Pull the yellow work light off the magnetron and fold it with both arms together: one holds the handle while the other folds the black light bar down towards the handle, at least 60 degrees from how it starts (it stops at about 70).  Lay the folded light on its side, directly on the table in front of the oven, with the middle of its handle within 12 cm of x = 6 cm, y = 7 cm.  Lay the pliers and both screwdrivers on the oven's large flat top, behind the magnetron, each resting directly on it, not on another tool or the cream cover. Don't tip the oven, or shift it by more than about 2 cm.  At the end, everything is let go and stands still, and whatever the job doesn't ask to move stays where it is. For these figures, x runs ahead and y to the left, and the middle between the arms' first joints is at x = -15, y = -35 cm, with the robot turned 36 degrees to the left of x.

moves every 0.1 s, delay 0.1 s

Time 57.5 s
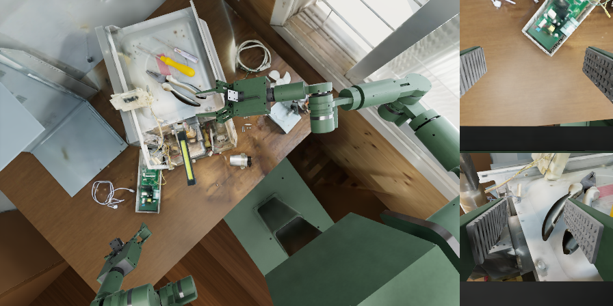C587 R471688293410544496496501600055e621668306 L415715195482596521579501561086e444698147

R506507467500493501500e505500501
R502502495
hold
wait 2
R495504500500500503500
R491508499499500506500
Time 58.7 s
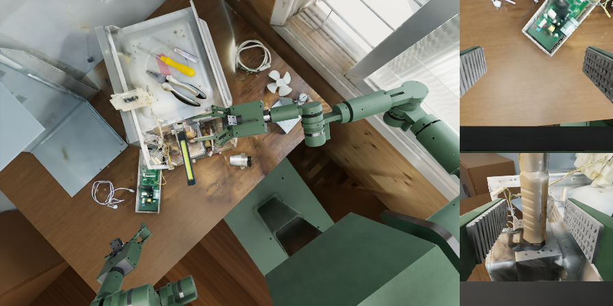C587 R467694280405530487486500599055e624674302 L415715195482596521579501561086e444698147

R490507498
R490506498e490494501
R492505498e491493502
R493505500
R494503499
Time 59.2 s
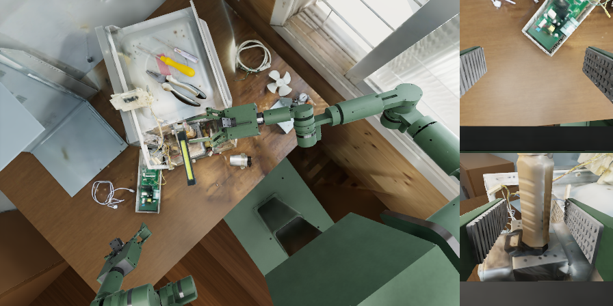C587 R462698279405529487486500599055e621675301 L415715195482596521579501561086e444698147

R495502499
R496501499
R498501500500500500460
R499500500500500500460
R500500500500500500460
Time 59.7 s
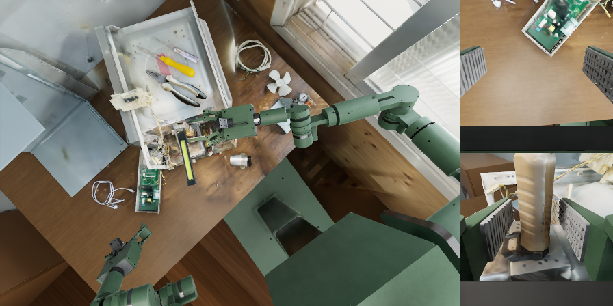C587 R461698279405529487486500599029e619675300 L415715195482596521579501561086e444698147

R500500500500500500472
R500500500500500500472
R500500500500500500472
R500496500
R500492500
R500488500
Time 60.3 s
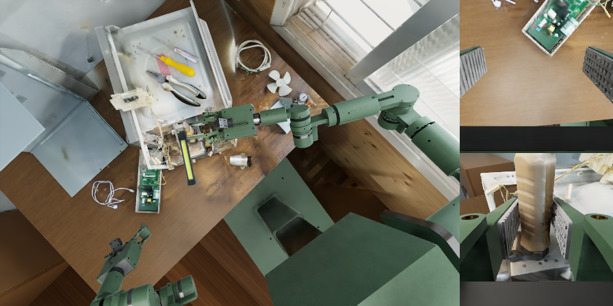C587 R461698279405529487487500599029e619674300 L415715195482596521579501561086e444698147

R500485500
R500485500
R499489500
R499496500
hold
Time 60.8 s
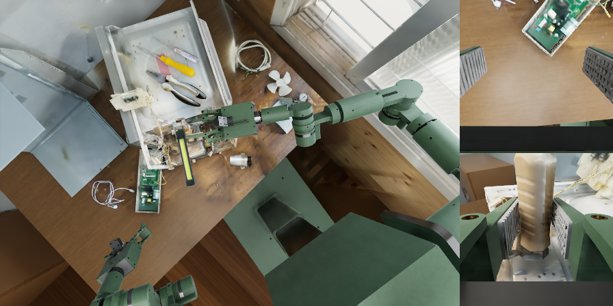C587 R460692279405529487486500599029e618671302 L415715195482596521579501561086e444698147

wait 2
R503496479498497499490e499501498
R513488432494491496490e496508492
R526480398491485495490e494515487
R527481415493486497490e496513489
R513491463497493499490e498505495
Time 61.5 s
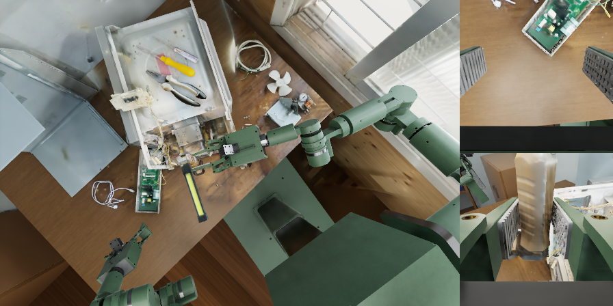C587 R469686246411532468470511595029e617675299 L415715195482596521579501561086e444698147

R502498493
hold
hold
hold
R497509499500501498490e496502496
R490535493498503491490e485506487
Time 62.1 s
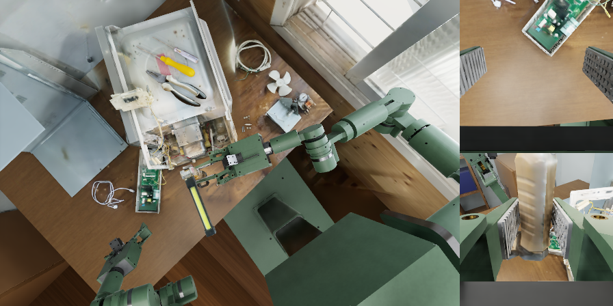C587 R470686244412533467469512594029e615676297 L415715195482596521579501561086e444698147

R484565485496506484490e473509476
R483586477496508479490e465511466
R488594472497510476490e461510457
R494590469498511476490e462508451
R500578470501511479490e466505450
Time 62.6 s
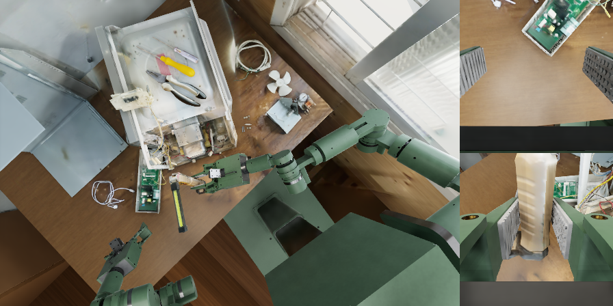C587 R463727235424561477491524597029e600680281 L415715195482596521579501561086e444698147

R504560475502511483490e472502454
R505541481503509488490e480499463
R504522489502505493490e488499478
R501507495e496500492
hold
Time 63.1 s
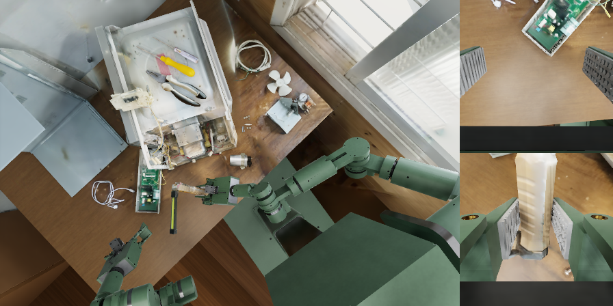C587 R465751225439578490511521597029e589681262 L415715195482596521579501561086e444698147

hold
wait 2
L501501501500501499500e500500501
L505504504499504496500e499498502
L510506507498507493500e498497505
L515508510498510490500e498495507
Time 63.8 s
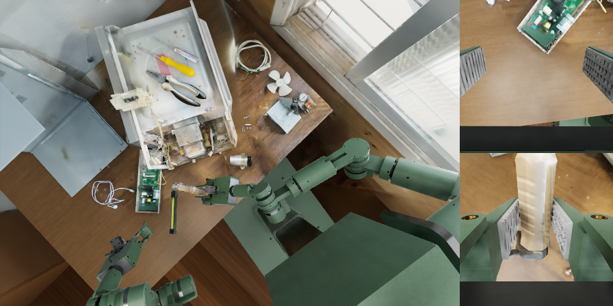C587 R465751225439578490511521597029e588681262 L416717196487597521582498558086e444697148

L521508513499513486500e497494508
L526505515501514483500e497493510
L529500517503515482500e497493510
L531495518505515481500e497492510
L531490517507514481500e497493510
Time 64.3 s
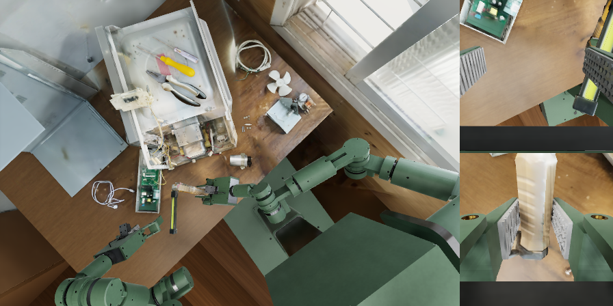C587 R465751225439578490511521597029e588681262 L432719205526594522589468531086e442694153

L527486515508512483500e498493509
L524484513508511485500e498494508
L518485510507508489500e499495506
L510491506505504493500e500497503
L504497503502502497500e500499501
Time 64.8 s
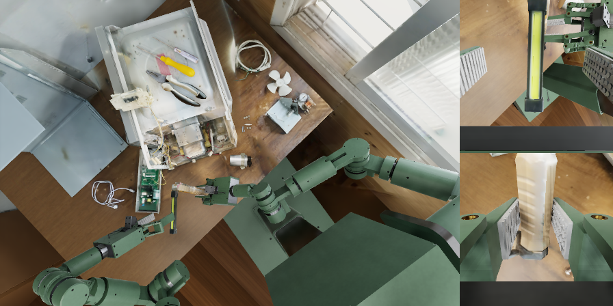C587 R465751225439578490511521597029e588681262 L443712211551582526583445511086e442691157

hold
hold
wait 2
L503505501500500500495
L506510503500500500495
L507512503500500500495
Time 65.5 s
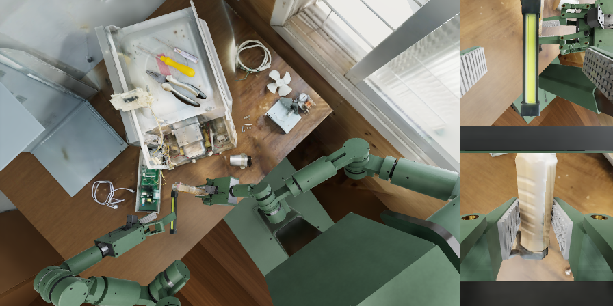C587 R465751225439578490511521597029e588681262 L444713212552581527582444509084e442692156

L507512503500500500493
L507512503499500500493e501506490
L507511503499500500493e501506490
L506512502500500500493
L506511503500500500493
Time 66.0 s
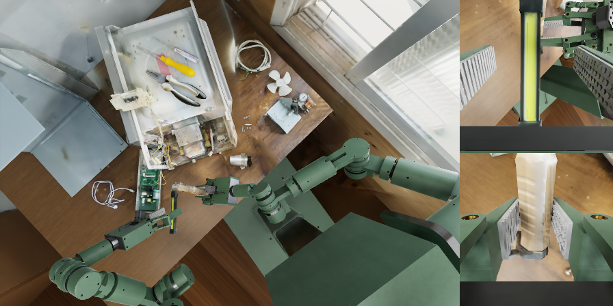C587 R465751225439578490511521597029e588681262 L448719214552581526582444510073e444695153

L504506501500500500493
L501501499500500500493
L500500500500500500493
L500500500500500500493
L500500500500500500493
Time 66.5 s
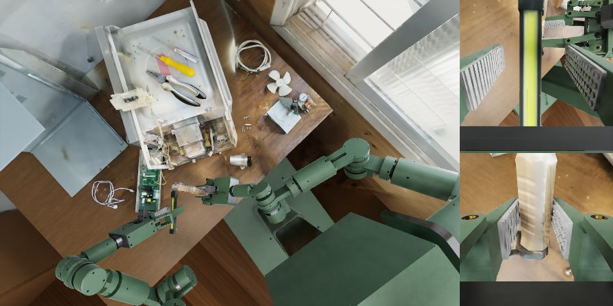C587 R465751225439578490511521597029e588681262 L449721214552581527582444510058e446696152

L500500500500500500493
L500500500500500500493
L500500500500500500493
L500500500500500500495
L500500500500500500493
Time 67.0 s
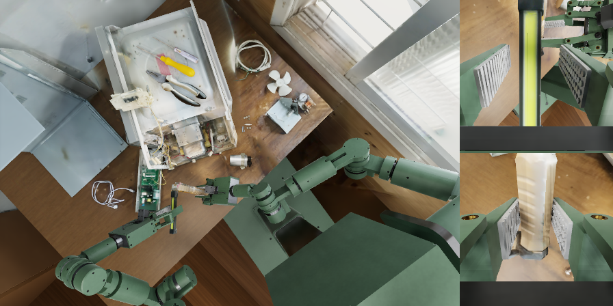C587 R465751225439578490511521597029e588681262 L449721214552581527582444510045e446696152

L500500500500500500493
L500500500500500500495
L500500500500500500493
L500500500500500500493
L500500500500500500495
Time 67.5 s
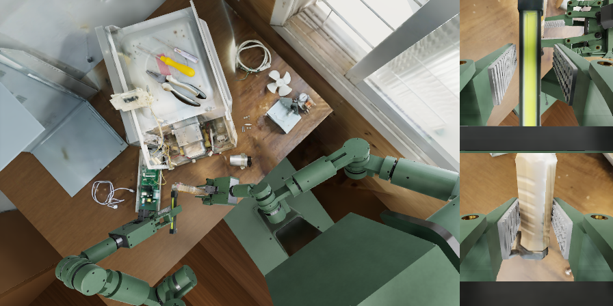C587 R465751225439578490511521597029e588681262 L449721214552581527582444510031e446696152

L500500500500500500493
L500500500500500500493
L500500500500500500493
L500500500500500500493
L500500500500500500493
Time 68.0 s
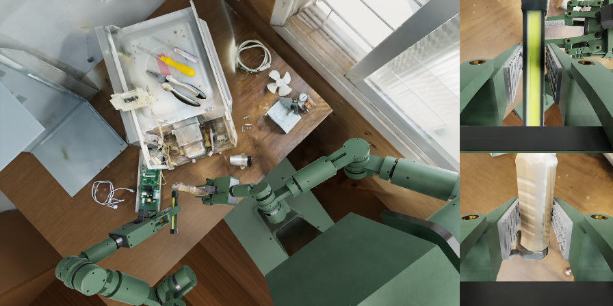C587 R465751225439578490511521597029e588681262 L449721214552581527582444510021e446696152

L500500500500500500493
L500500500500500500493
L500500500500500500495
L500500500500500500495
L503505499502498500506
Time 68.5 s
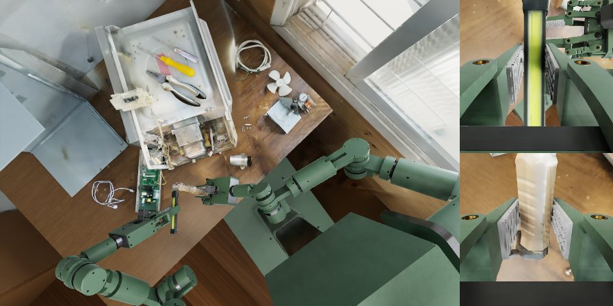C587 R465751225439578490511521597029e588681262 L449721214552581527582444509019e447697151

L507510498505496500500
L506509498504497500500
L506509499504497501500
L507510500505496501500
L506508499503497500500
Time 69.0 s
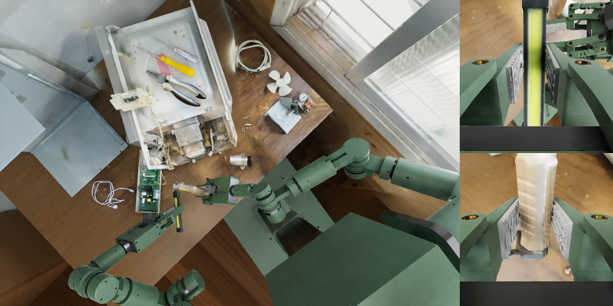C587 R465751226439579490512521597029e588681262 L452726214549579538583444509020e453702145

L506509500504497500500
L507511502506496500500
L506508501503497500500
L506508502503497500500
L506510505506496500500
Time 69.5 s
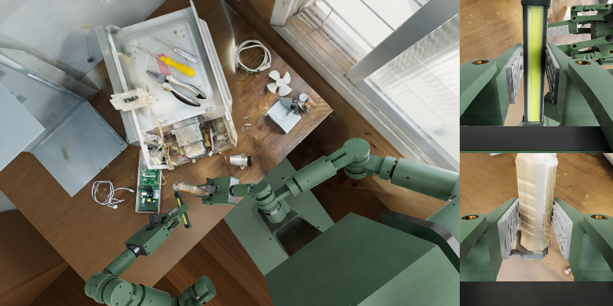C587 R465751226439579490512521597029e588681262 L454730215546576545582444509020e461706138

L505508503504497500500
L505507503503497500500
L506509507505496500500
L505507505504497500500
L505506505504497500500
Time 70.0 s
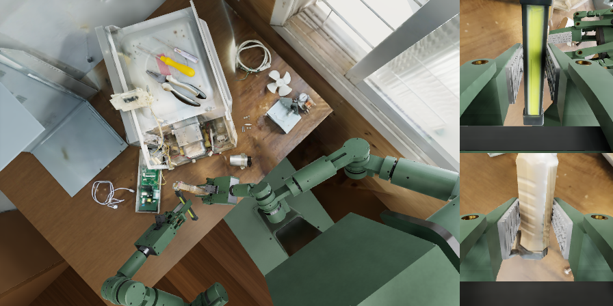C587 R465751226439579491512521597029e588681262 L457734218543572555582444510020e471709132

L505508508506496501500
L504506506504497500500
L504505507503497500500
L504505509505496500500
L504505507504497500500
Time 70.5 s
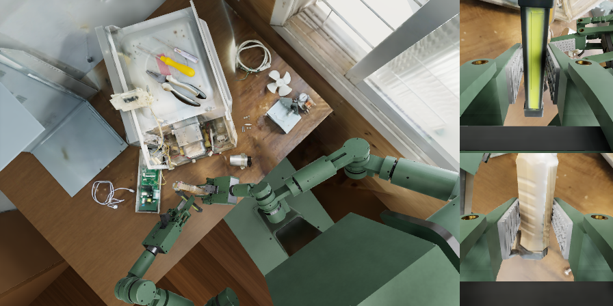C587 R465751226439579491512521597029e588681262 L459738222538568563583444510020e480710128

L502502504502499500516
L501500501501500499516
L500500500500500500513
hold
hold
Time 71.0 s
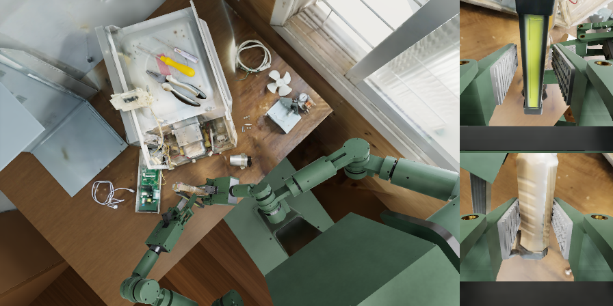C587 R465751225439578490511521597029e588681262 L459738223537566566582444510034e483710127

hold
hold
L498496496500500500516
L496492492500500500516
L494491491500500500511
L494491491e497500504
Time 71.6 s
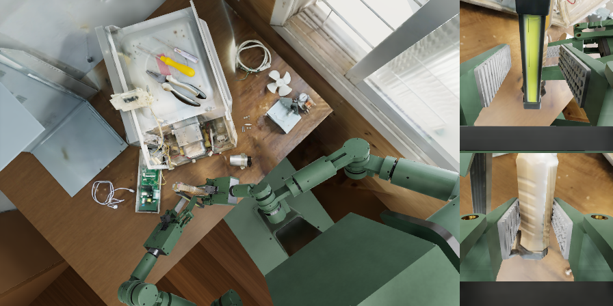C587 R465751225439578490511521597029e588681262 L458736221537565566582444509048e482710127

L494491492e497499504
L494490493
L494491491
L496495495
L499499499
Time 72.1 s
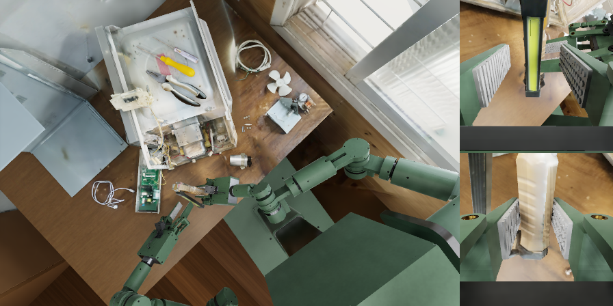C587 R465751225439578490511521597029e588681262 L456731216537565566582444509048e480710127

hold
hold
R503505499504498499507 L498495497
R506511499507495497500 L496491494
R506512499507494497500 L495490493
R504509500506495498500 L496492494
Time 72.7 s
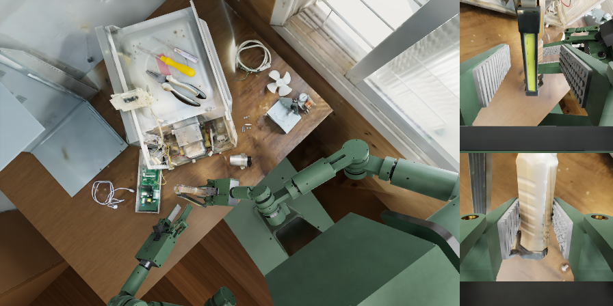C587 R467754225441581493507514599029e587680261 L455729215537565566582444509048e478710127

R505510499506495497500 L496491494
R506512499507495496500 L495490493
R505512499508495497500 L495490493
R504509499507495498500 L496491494e497499507
R502507500503497499500 L497494496e499499508
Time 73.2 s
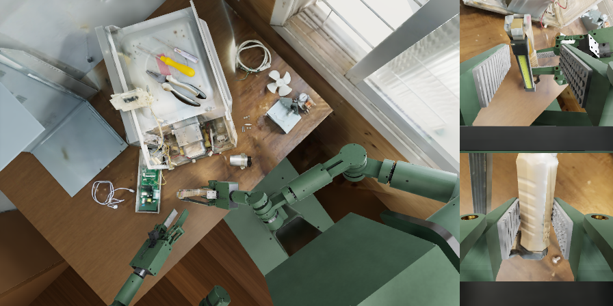C587 R470760225447585498497500600029e585678257 L452724210537566566582444510048e474710128

R500507500 L497494498
R496505500 L497493496
R491503499500500501500 L497492494
R489503499500500502500 L496492494
R490505500e495495495 L496492495
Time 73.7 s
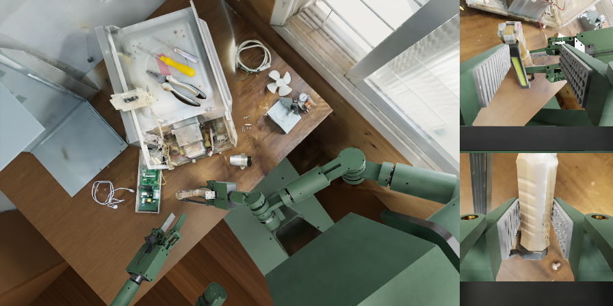C587 R467763225446584498497500600030e583678255 L451720208537565566582444509048e472709130

R492506500500500502500e495495496 L496492495
R492506501 L496492495e496498508
R494508501500500501500 L496492495e496498509
R494509500500500502500 L496492495
R496505500500500501514 L498496497
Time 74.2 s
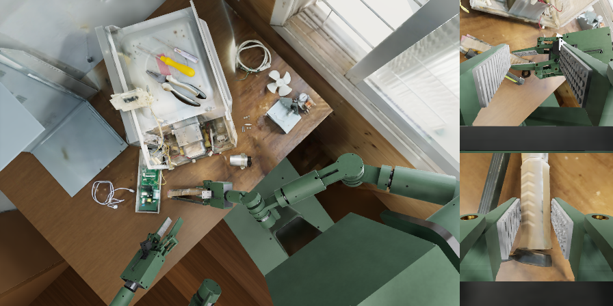C587 R463766224443582498497500600030e582676251 L449716205537565566582444509048e469708132

R500501500500500500509
R500500500501500500507
hold
hold
hold
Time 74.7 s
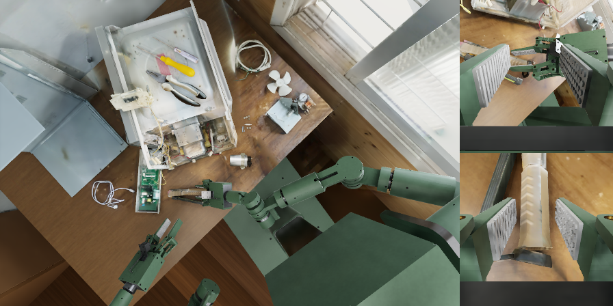C587 R462767224443582499497500600038e582677250 L449716205537565566582444509048e468708132

R502494500 L498495497
R503488500 L496491494
R503486501 L495490493
R503487501 L495490493
R503487501 L495489493
R502491500 L497493496e496497509
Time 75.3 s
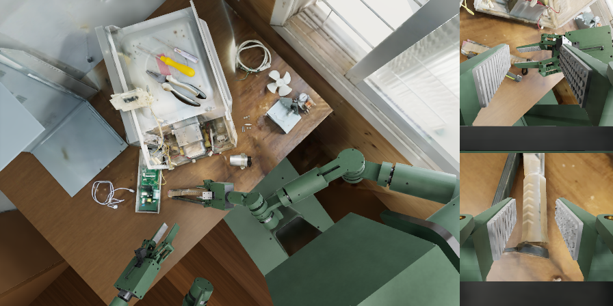C587 R464760224443582499497500600038e582676255 L447710201537565566582444509048e464707133

R502492500500500500521 L497494496e496497510
R504489500500500500521 L496490494
R502492500500500500516e500496509 L497493496
R500497501e499496505 L498498499
hold
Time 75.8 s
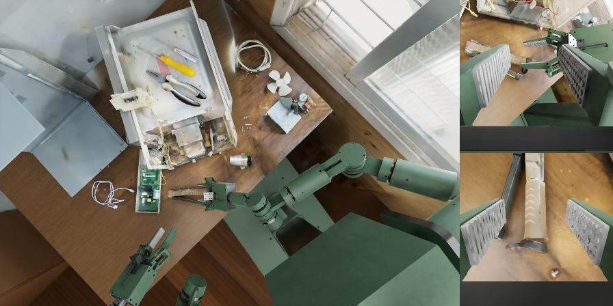C587 R465756224443582498497500600058e583675259 L446707199537566566582444509048e461706136

hold
hold
R502499499e502501502
R506494498500499501500e505503509
R511487498500499502500e510505516
R515481499500500503500e513506520
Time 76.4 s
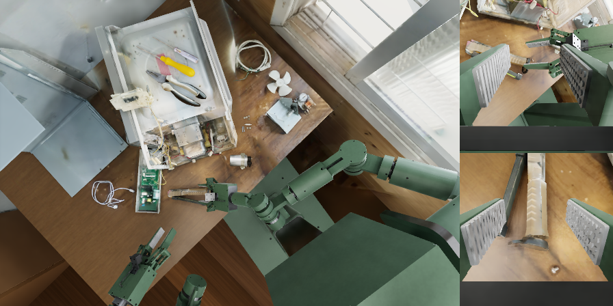C587 R467754224442581498496500600058e584676262 L446707199537566566582444510048e461706135

R517474499500500505500e516506523
R517470502500500506500e517506524
R515470503499500506500e516504521
R513474504499501505500e513503516
R508484503e507502509
